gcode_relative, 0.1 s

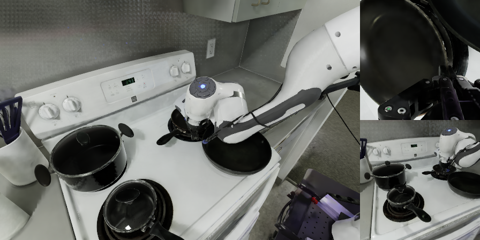R 643 108 51, 32 -32 -89, -64 62 -45, 4. Camera 287 548 589, 54 -54 -64, -71 -71 0

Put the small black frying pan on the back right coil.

G91 G1 X-0.1 Y-0.1 Z-3.2 A0.0 B0.0 C0.0 S0.0
